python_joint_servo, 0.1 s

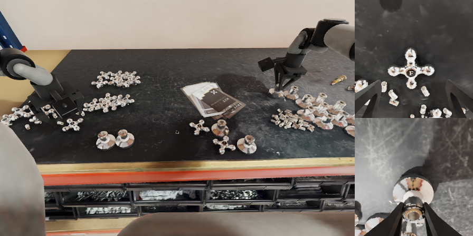R joints -69 23 -46 -26 -22 -11 -80, 628 -340 48, 0 -1 -100, 100 2 0, 25. L joints -66 74 -65 -82 -17 -43 -66, 449 396 57, 0 0 -100, -74 68 0, 77. Torso joints 645. Base. Camera 68 58 439, 70 0 -71, 0 -100 0
right.servo_j([-1.213, 0.407, -0.797, -0.462, -0.384, -0.190, -1.402])
right.gripper.move(0.025)
left.servo_j([-1.153, 1.283, -1.132, -1.425, -0.290, -0.749, -1.158])
left.gripper.move(0.077)
torso.move(0.645)
base.move(0.000, 0.000, 0.000)

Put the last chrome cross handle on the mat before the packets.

right.servo_j([-1.331, 0.409, -1.191, -0.436, -0.024, -0.189, -1.365])
right.gripper.move(0.000)
left.servo_j([-1.148, 1.282, -1.133, -1.428, -0.299, -0.744, -1.148])
left.gripper.move(0.078)
